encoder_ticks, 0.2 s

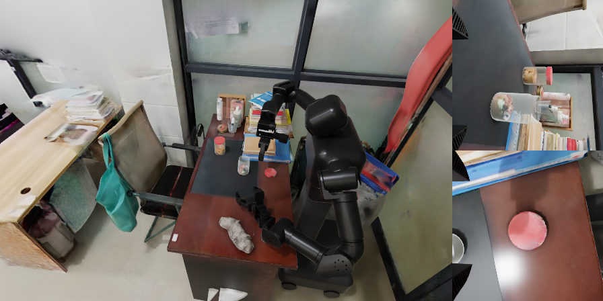R joints -95 -60 98 -135 6 -7 85, 297 -145 102, 0 0 -100, 16 99 0, 93. L joints 17 45 -13 -123 29 6 -29, 377 77 54, 49 -85 -17, -87 -50 0, 94. Camera 330 908 1041, 14 -75 -65, -98 -18 0
967,1362,3158,516,2119,1969,3013,93,2237,2560,1903,651,2373,2113,1720,94

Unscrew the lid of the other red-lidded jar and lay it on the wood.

953,1358,3143,567,2090,1983,3025,94,2237,2560,1903,651,2373,2113,1720,94
